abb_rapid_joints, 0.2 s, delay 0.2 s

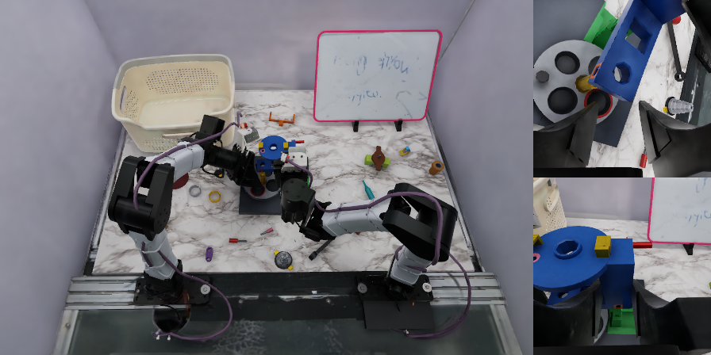R joints 63 98 44 53 63 -3, 319 -22 179, 100 -1 -3, -1 -100 8, 34. L joints -18 103 62 -21 56 15, 303 75 94, 1 -86 -51, -74 -34 58, 52. Camera -168 55 940, 49 -1 -87, -1 -100 1
T_ROB_R: MoveAbsJ [63.2,98.1,43.6,52.9,62.7,-2.9], vmax, fine, tool0;
T_ROB_R: g_MoveTo 33.8;
T_ROB_L: MoveAbsJ [-18.3,102.6,61.9,-20.6,55.6,15.1], vmax, fine, tool0;
T_ROB_L: g_MoveTo 51.6;

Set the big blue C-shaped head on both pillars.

T_ROB_R: MoveAbsJ [63.7,98.7,41.6,59.0,64.0,-2.1], vmax, fine, tool0;
T_ROB_R: g_MoveTo 0.0;
T_ROB_L: g_MoveTo 52.2;
